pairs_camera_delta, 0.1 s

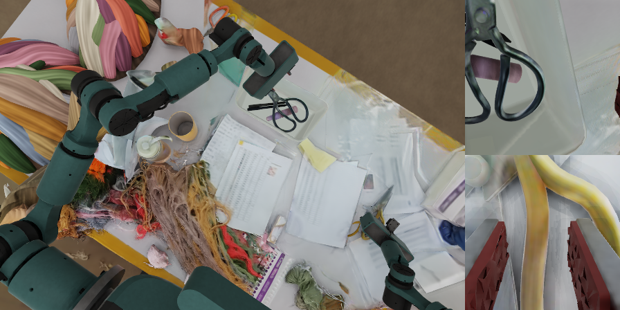R 490 229 918, 28 -20 94, 73 68 -8, 22. L 143 -224 819, 38 -4 93, 67 -68 -31, 58. Camera 972, 0 -11 -99

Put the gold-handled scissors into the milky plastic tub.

R: position x=+0 y=+1 z=+4 rotation rx=+0.2 ry=+0.3 rz=+0.0 grip=+1 | L: grip=-1
